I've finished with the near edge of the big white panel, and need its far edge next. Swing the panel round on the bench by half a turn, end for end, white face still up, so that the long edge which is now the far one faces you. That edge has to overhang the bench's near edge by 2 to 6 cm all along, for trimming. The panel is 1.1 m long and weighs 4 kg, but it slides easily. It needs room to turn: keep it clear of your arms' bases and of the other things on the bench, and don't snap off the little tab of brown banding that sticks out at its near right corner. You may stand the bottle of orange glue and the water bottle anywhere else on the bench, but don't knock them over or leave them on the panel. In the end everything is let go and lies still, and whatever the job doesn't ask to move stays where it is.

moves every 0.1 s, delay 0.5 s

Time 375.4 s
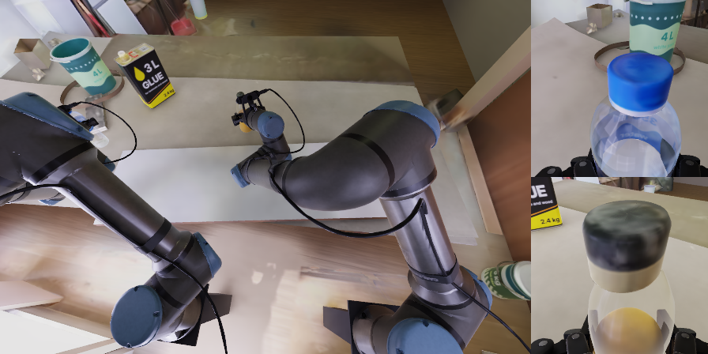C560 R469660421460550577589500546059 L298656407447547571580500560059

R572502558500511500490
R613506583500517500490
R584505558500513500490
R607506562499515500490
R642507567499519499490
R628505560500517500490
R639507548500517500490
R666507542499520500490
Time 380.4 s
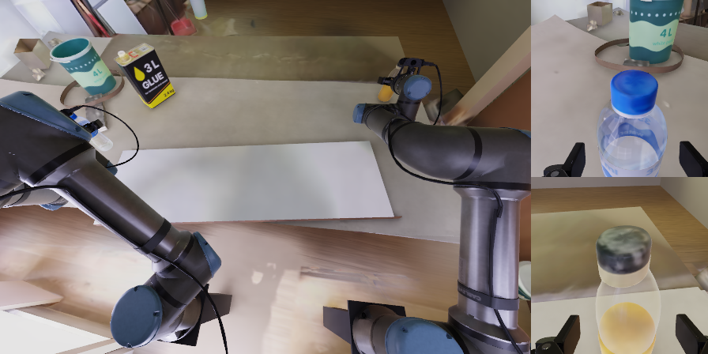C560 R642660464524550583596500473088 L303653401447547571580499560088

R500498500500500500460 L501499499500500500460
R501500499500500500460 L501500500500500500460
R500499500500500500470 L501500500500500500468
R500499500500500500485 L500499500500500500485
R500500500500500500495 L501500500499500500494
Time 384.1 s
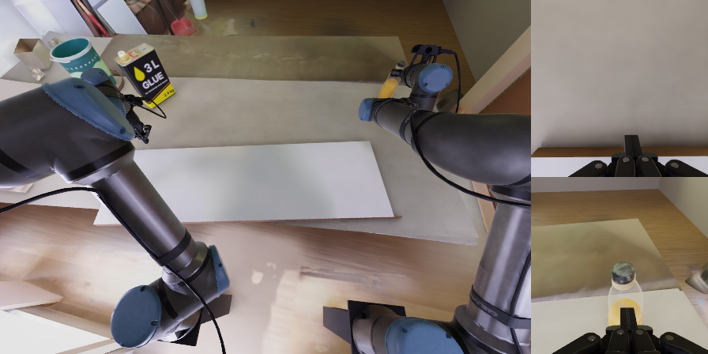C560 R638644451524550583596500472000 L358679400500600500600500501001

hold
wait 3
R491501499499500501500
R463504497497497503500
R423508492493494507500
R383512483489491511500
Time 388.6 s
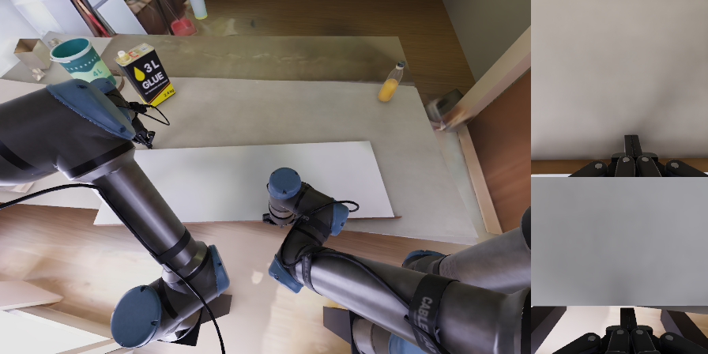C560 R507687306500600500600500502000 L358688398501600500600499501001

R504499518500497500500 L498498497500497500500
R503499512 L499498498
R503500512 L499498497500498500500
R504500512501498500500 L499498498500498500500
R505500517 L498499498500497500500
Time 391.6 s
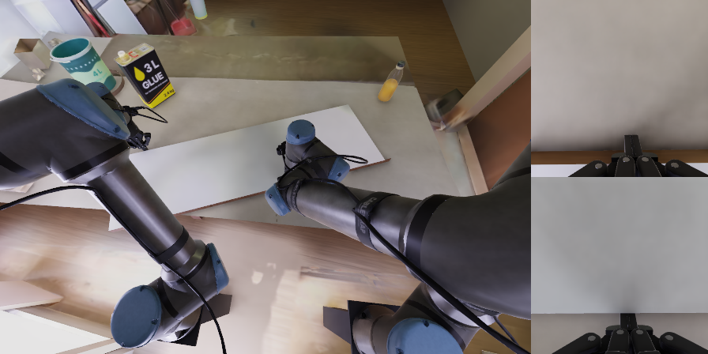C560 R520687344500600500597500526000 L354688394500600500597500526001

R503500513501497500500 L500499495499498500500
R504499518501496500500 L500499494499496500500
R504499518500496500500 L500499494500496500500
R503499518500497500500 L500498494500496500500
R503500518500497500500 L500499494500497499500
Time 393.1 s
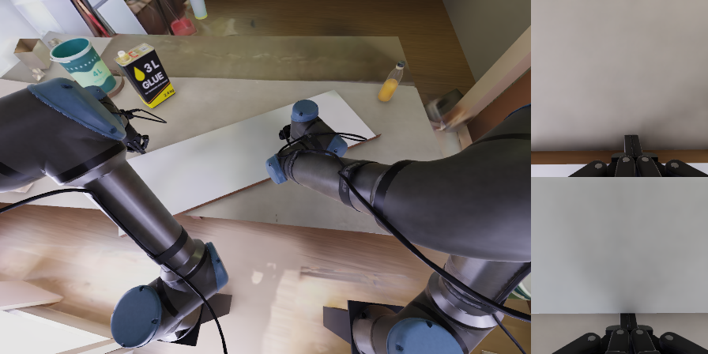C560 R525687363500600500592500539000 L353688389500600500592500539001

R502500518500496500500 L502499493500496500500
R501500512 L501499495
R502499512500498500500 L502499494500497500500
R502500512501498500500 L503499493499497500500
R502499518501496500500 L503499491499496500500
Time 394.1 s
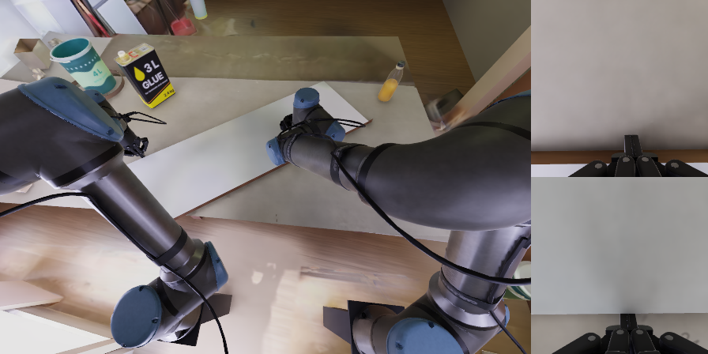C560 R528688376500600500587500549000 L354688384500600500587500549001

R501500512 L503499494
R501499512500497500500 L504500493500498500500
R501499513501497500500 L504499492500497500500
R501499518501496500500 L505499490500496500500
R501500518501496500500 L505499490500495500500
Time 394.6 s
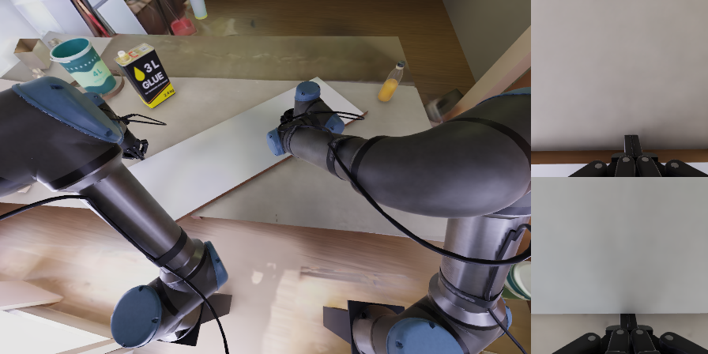C560 R529688384500600499584500555000 L355688380500600500584500555001

R502500517500496500500 L505499490500496500500
R501500517500496500500 L505499490500496500500
R501499518501496499500 L505499490499496500500
R501500518501496499500 L506499490500496500500
R501500512 L504500493
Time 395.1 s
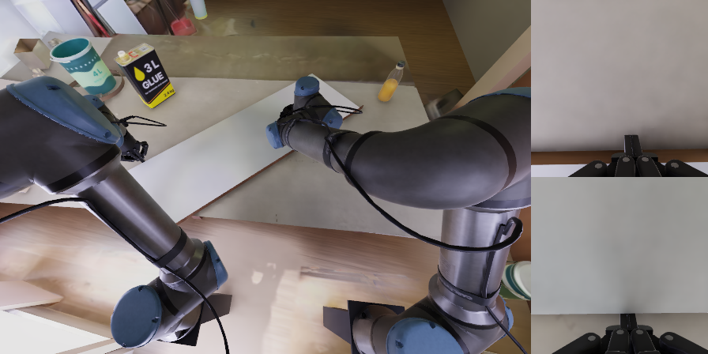C560 R529687389500600500581500559000 L356688378500600500581500559001

R500500512500497500500 L505500492500497500500
R500500512501496500500 L506499492500496500500
R501499518502495499500 L508499489499495500500
R501499517502496499500 L508499489500496499500
R501499518501496499500 L508500489500496499500
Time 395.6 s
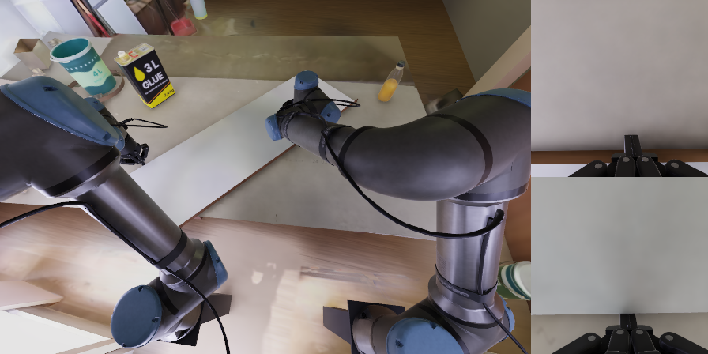C560 R530687397501600500577499563000 L358688374500600500578500563001

R501500517501496499500 L509500488500496499500
R501500518501495498500 L508499489500495500500
R500500518502495498500 L508499489500495500500
R500500512501497499500 L505499493500497500500
R500500511502497499500 L507500492500497500500
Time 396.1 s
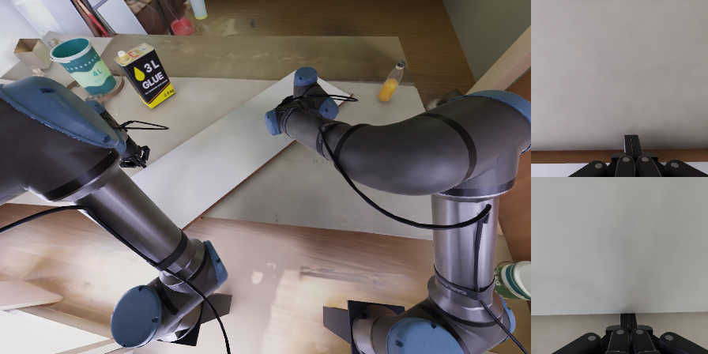C560 R531687403502600502573497568000 L361688370500600500573500568001

R500500513502497499500 L509500490500496500500
R500500518502495499500 L512500487500495500500
R500499518502495499500 L511499488500495500500
R501499517502495498500 L512499488500496500500
R501499517503495498500 L512499488500495500500
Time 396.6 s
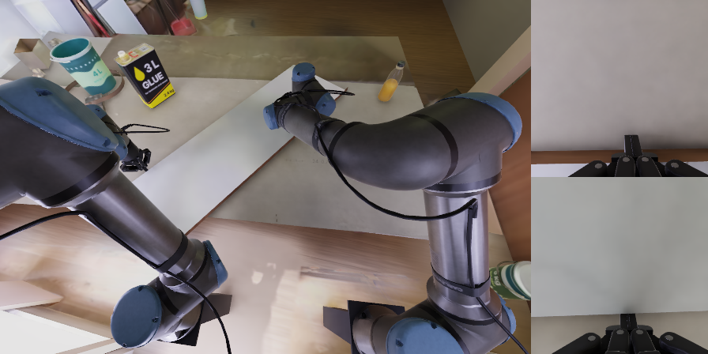C560 R532687410505600504569494573000 L364688366500600500569500573001

R500500518503495498500 L512499488500496500500
R500500518502495499500 L512499489500495499500
R500500517502496499500 L513500488500496499500
R500500515502496499500 L514500489500495499500
R500500514503496498500 L514500488500496500500
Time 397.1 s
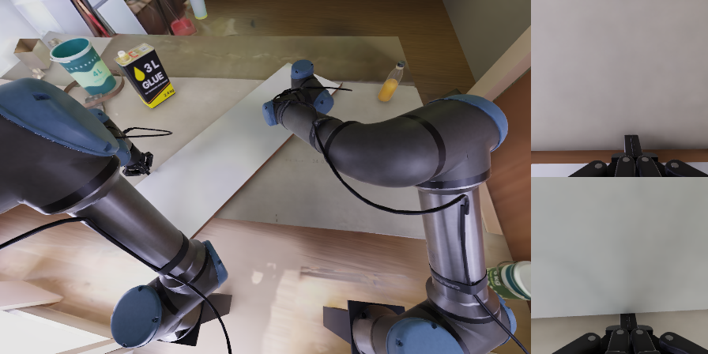C560 R532687417507600507563490577000 L368687361500600500564500577001

R500499515503495498500 L515499489500496500500
R500499515503495499500 L515499488500496500500
R499500515502495499500 L515500488500495500500
R500500515502496499500 L514500488500495500500
R500500514502496498500 L514500489500496500500
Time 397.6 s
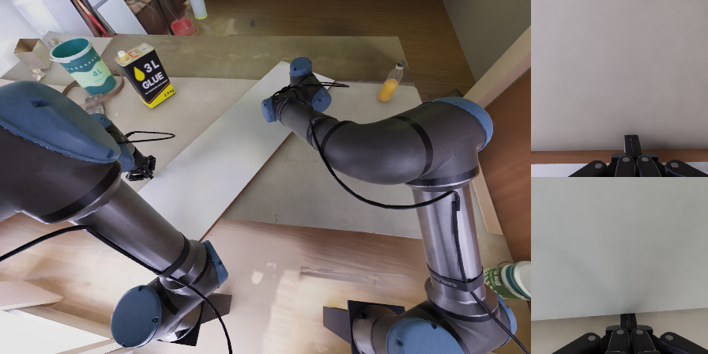C560 R533687423508599511557486581001 L372687356500600500558500582001

R500500509502497499500 L509499493
R500500508502497499500 L509499494500498500500
R500500507 L509499494500498500500
R500500508501497499500 L511499492500497500500
R500500507 L510499493
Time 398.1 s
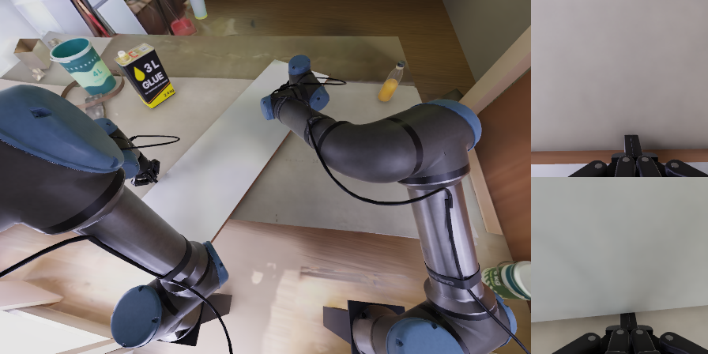C560 R534687430510598515551482584001 L378688351500600500552500586001

R500500506501497500500 L509499494500498500500
R500501506 L509500495500498500500
R499501506502498500500 L508500495
R499501505 L507500495500498499500
R499500504501498499500 L507499496
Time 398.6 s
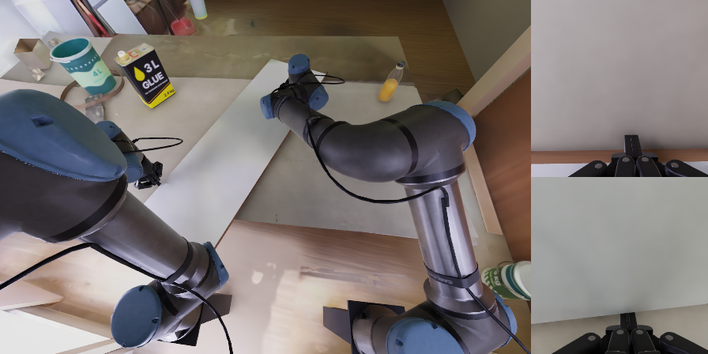C560 R534687433510598517547480586000 L382687348500600500549500587001

R499500503 L507499496
R499500503 L506500496500499500500
R499501503501499500500 L505500496
R499501503 L505500497
R499501503 L505499497500499500500
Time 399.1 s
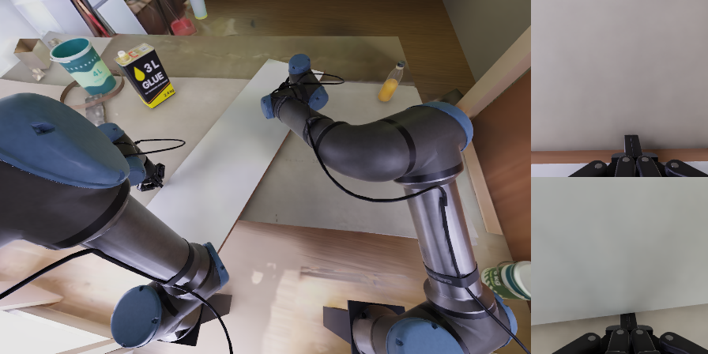C560 R534687435510598519545478586000 L385687346500600500546500589001

R500500503500499500500 L505499497
R500500502 L504500497
R499500502 L504500498
R499501502501499500500 L504500498500499500500
R499501502 L504499498
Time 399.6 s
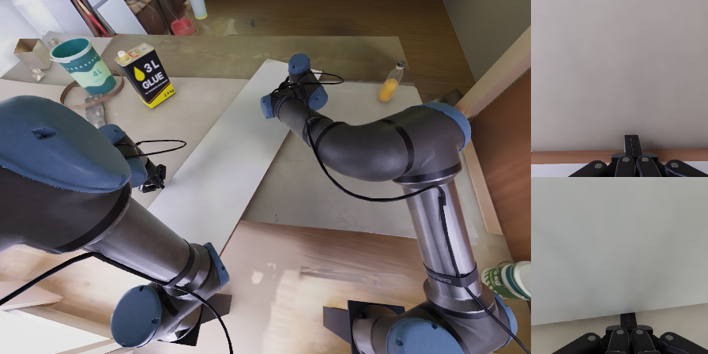C560 R534687436510597520544477587001 L386687345500600500545500589001

R499501502 L504499497
R500499502 L504500497
R500499502500499499500 L504500497500499500500
R500500502 L504500498
R499501502 L504499498
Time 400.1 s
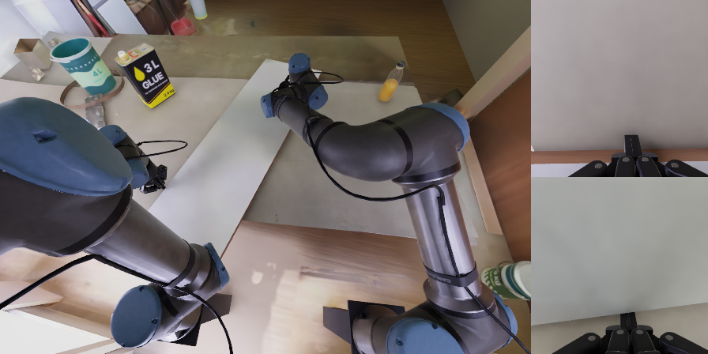C560 R535687437510597521543477587001 L387687344500600499544501590001

R499501502 L504500498
L503500498
L502500499
hold
hold
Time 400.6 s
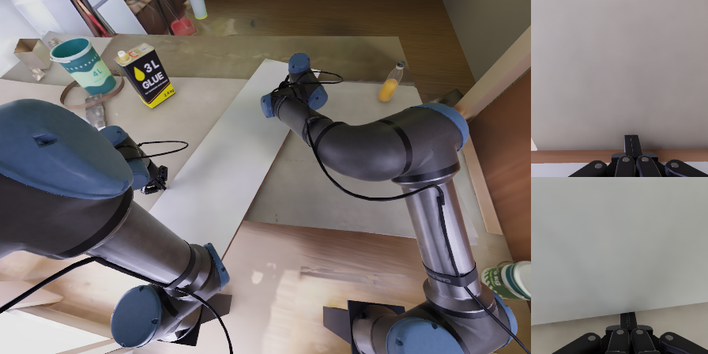C560 R535687438511597521542476588001 L388687343500600499543501590001

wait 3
R500500503501498500500 L506499496501498500500
R500500506502497500500 L511499493501497500500
R501500508502496500500 L515500491500496499500
R502501508501497499500 L515500491500497499500
R502500508501496499500 L516500490500497500500
R501500508502497499500 L516500490500497500500
R501500508502496500500 L515500491500496500500
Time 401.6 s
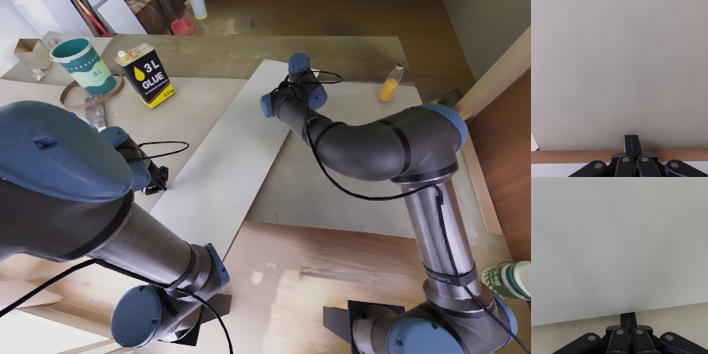C560 R535687439510597523540475588001 L390687342500600500541500591001

R501500508502497500500 L514500491500496500500
R501500505 L510500494
R501500505501498500500 L510499495
R501500505501497499500 L511499494500498500500
R501500507501497499500 L515500491500497500500
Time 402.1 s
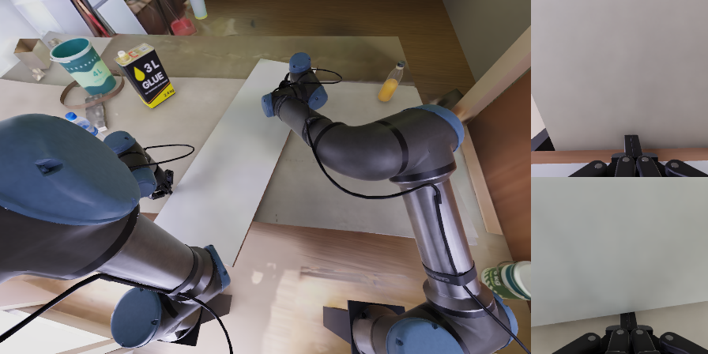C560 R536687443510596526534473590001 L397687337500600500535500594001

R501500506501497499500 L515500491500496499500
R501500507501497500500 L516500491500497499500
R502500506501497500500 L516500491500497500500
R501500507501497500500 L516500491500497500500
R501500506501497500500 L515500491500497500500
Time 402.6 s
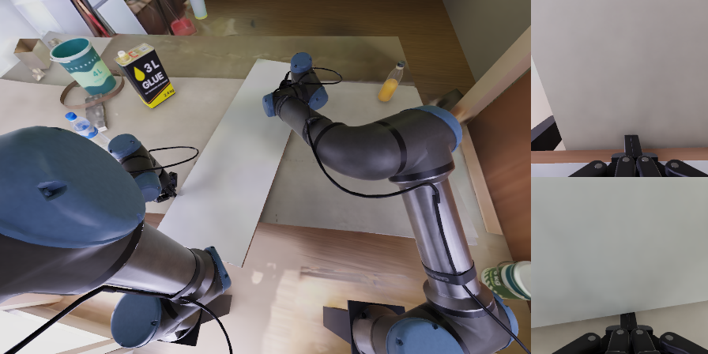C560 R536687445510596527531471591001 L402687335500600500532500595001

R500500505 L510500494
R500500504501498500500 L510500494500498500500
R500500504501498500500 L511500494500498500500
R501500505501497500500 L515500491500497500500
R501501505501497500500 L516500491500497500500
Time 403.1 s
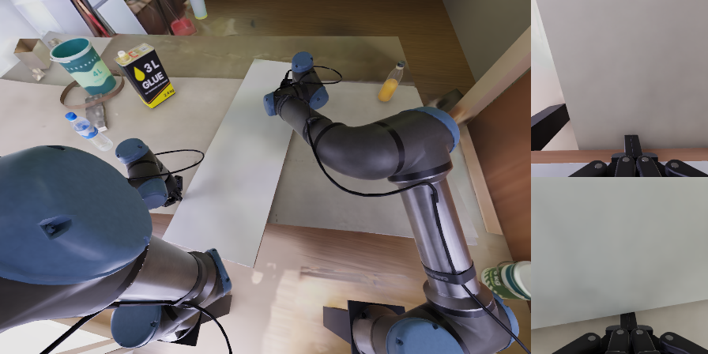C560 R537687448509595529526470592001 L408687331500600500527500596001

R501501505501497500500 L516500491500497500500
R501500505501497500500 L516500492500497500500
R501500505501497500500 L515500492500497500500
R501500506501496500500 L515500492500497500500
R500500504 L510500494
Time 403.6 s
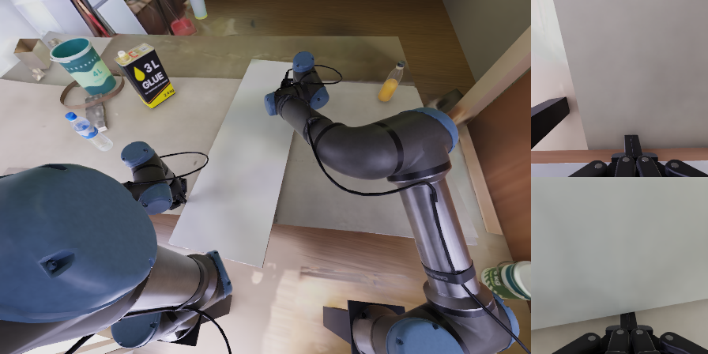C560 R537687450508595531523468592001 L413687328500600500524500597001

R500500503 L510500494500498499500
R500500503501498500500 L512500493500498499500
R500500504 L516500491500497499500
R500500504501497500500 L516500492500497500500
R500501504500497500500 L516500492500497500500
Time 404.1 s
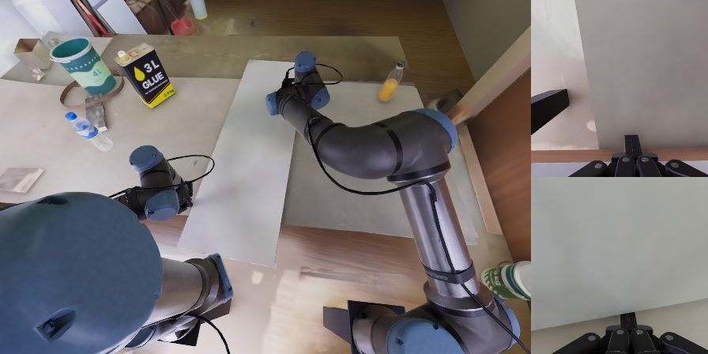C560 R538687452506594532518467593001 L420687324500600500519500598001

R500501504500496500500 L516500492500497500500
R500501504501497500500 L516500491500497500500
R500501503501497500500 L515500492500497500500
R500500503 L510501494
R500500502500498500500 L510500495500498500500
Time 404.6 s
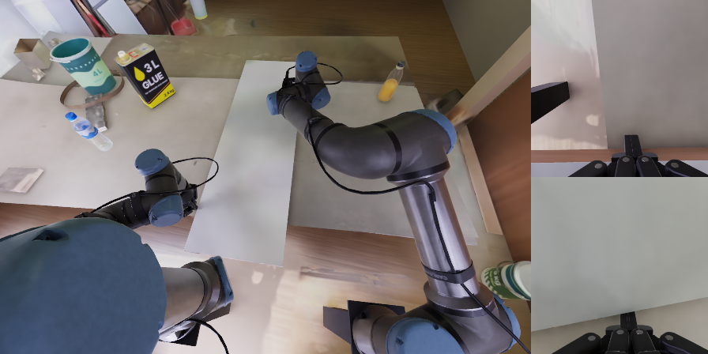C560 R538687454505594533514466593001 L425687321500600500515500599001

R500500503500498500500 L512500494500498500500
R500501503500497500500 L516500492500497499500
R500501503501497500500 L516500492500497499500
R500501503501497500500 L516500492500497499500
R499500503501497500500 L516500492500497500500
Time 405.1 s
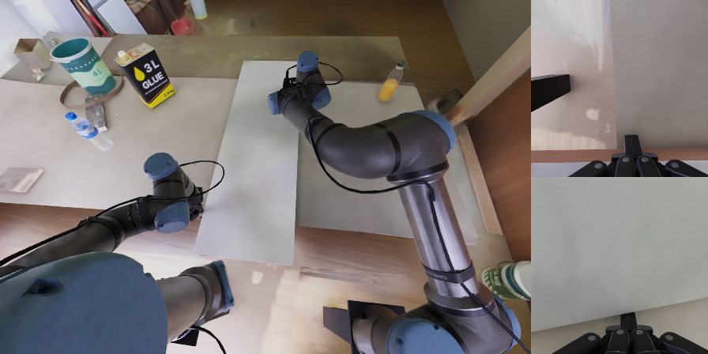C560 R538687455504594535511465593001 L430687318500600499511501599001

R499499503500497500500 L516501492500497500500
R499500503500497500500 L516500492500497500500
R500501502 L510500495
R499501502500498500500 L510500495500498499500
R499500502500498500500 L512500494500498498500
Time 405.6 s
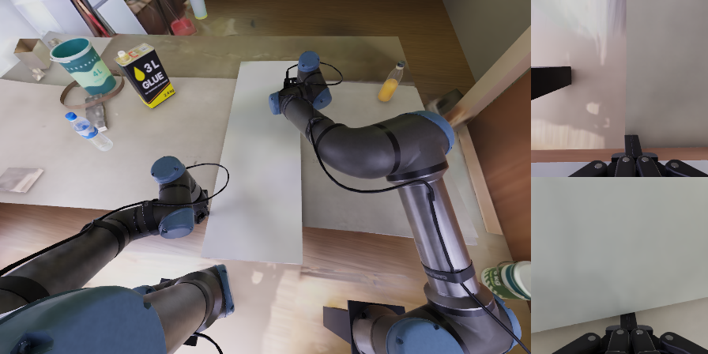C560 R538687457502593536506464593001 L438687315500600499506501600001

R499500503501497500500 L516500492500497498500
R498501502501497500500 L516500492500497498500
R498501502501496500500 L516500492500497499500
R498501502500497500500 L516500492500497498500
R498501502500497500500 L516500492500497499500
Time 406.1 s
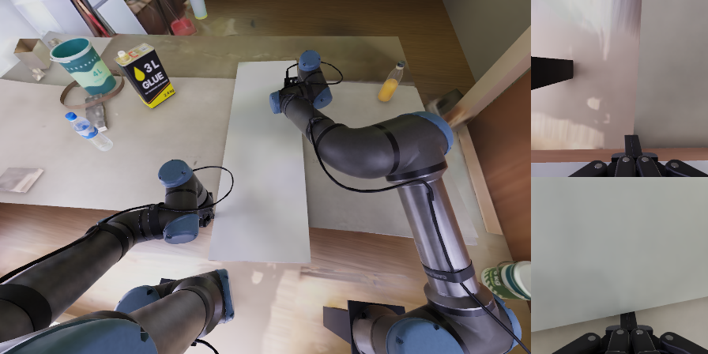C560 R538687458501593536502464593001 L443687312501600499502501600001

R498500503500497500500 L516500492500497498500
R499501501 L511500495
R499500501500498500500 L511500495500498498500
R498501501500498500500 L512500495500497498500
R497501502500497500500 L517500492500497497500
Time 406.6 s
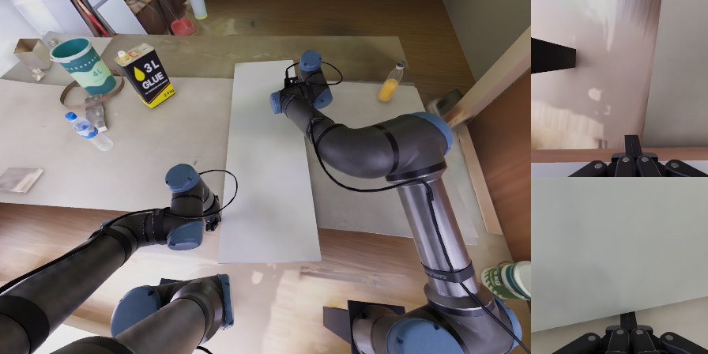C560 R538687459500593537498463593001 L449687309503600499498501600001

R497500502500496501500 L516500493500497498500
R497500501500496501500 L516500492499497498500
R497500501501497500500 L516500493499497498500
R497500502501497500500 L516499493499497497500
R497501502500497500500 L517499494500497497500
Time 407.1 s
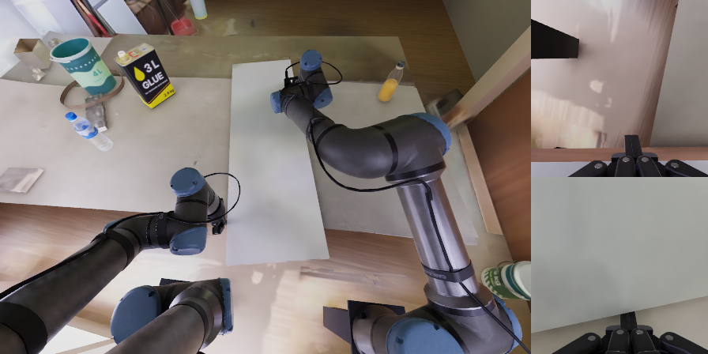C560 R537687460498593537494463593001 L455687306506600499494501600001

R497501501 L511499495500498498500
R497501501500498500500 L511500495500498498500
R497501500500497500500 L512500495500497498500
R496501501500496500500 L517500493500497497500
R495502500500496500500 L516499494500497497500
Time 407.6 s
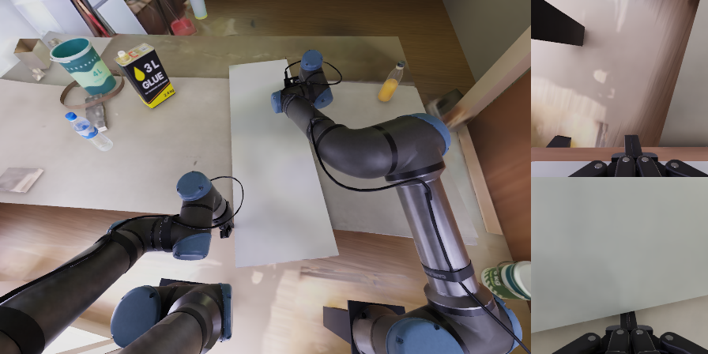C560 R537686461496592538490462592001 L462687303509600499489502599001

R495501501500497500500 L516499494499497497500
R495501501500497500500 L516499494499496497500
R495501501500497501500 L517500493499497497500
R494501500500496501500 L517500494500497497500
R496501500 L511500496
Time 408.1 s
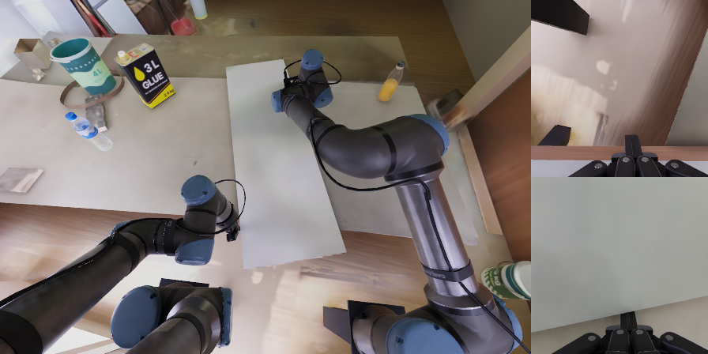C560 R535687461494592538485462591001 L468687300513599499485503599001

R496501500500497500500 L511500496500498498500
R495501500 L512499496499497498500
R494501500500497500500 L517499494499496497500
R493501500500496500500 L516499494499496497500
R492500500500495500500 L517499495500497497500
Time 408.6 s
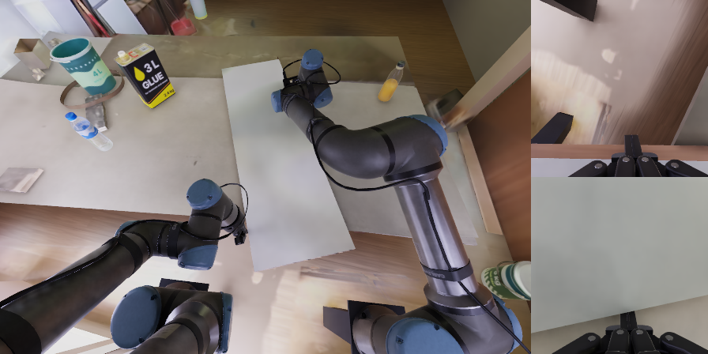C560 R534687462492592538481462590001 L474687298516599498480505598001

R492500500500496500500 L517500494499497497500
R492501500500496500500 L517500494499497497500
R492501500500496500500 L516500494499496497500
R494501499 L511499497
R493501499500498500500 L511500497500498499500
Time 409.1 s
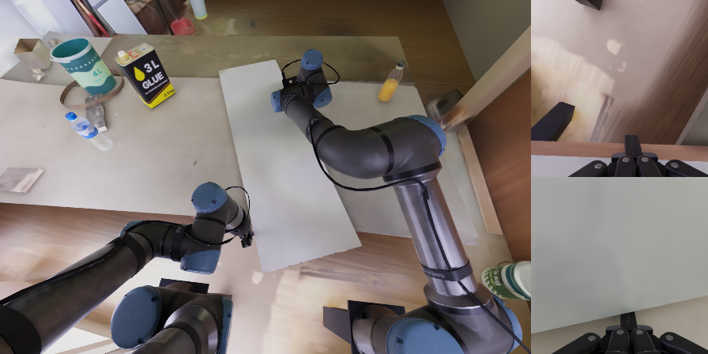C560 R532687462490592538477461589001 L480687296519598498476507597001

R493501499500497500500 L513500496499498499500
R491501499500496500500 L517499495499497498500
R490501499500496501500 L517498496499496498500
R490501499500496501500 L517498497500496498500
R489500499500496501500 L517499497499496498500
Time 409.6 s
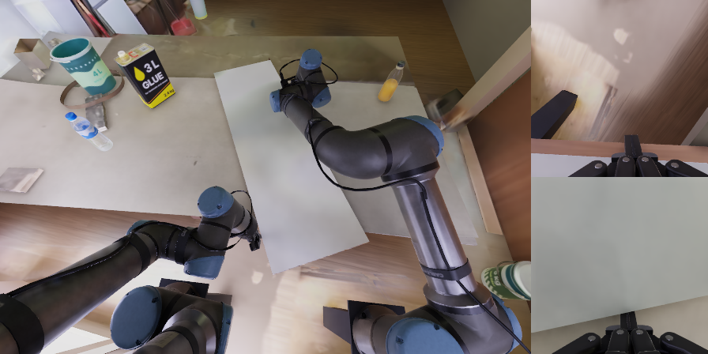C560 R530687462489592537473461588001 L487687293523597497471509595001

R490500499500495500500 L517499496499496498500
R490501499500496500500 L517499496499496498500
R493501499500497500500 L512499498
R492501499500497500500 L511499499500498499500
R490501498500496500500 L513498499500497499500
